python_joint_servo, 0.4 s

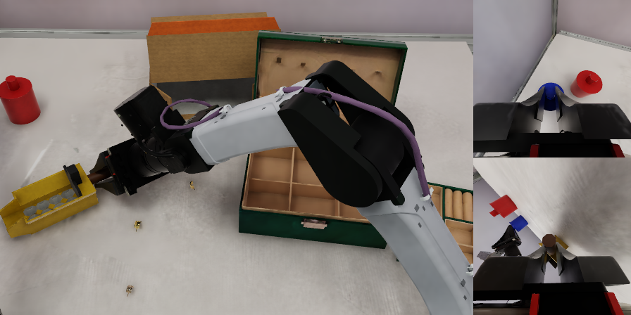R joints 55 134 93 -2 1 105, 318 218 34, 42 59 -69, -59 -39 -70, 18. L joints 20 104 40 49 -1 0, 437 482 84, 89 37 -26, 38 -92 0, 19. Camera -246 -5 699, 67 0 -74, 1 -100 1
right.servo_j([0.963, 2.340, 1.619, -0.043, 0.009, 1.841])
right.gripper.move(0.018)
left.servo_j([0.343, 1.819, 0.702, 0.848, -0.012, 0.001])
left.gripper.move(0.019)

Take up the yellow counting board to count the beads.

right.servo_j([0.963, 2.215, 1.624, -0.188, -0.053, 1.802])
right.gripper.move(0.005)
left.servo_j([0.344, 1.712, 0.784, 0.644, -0.010, -0.003])
left.gripper.move(0.007)
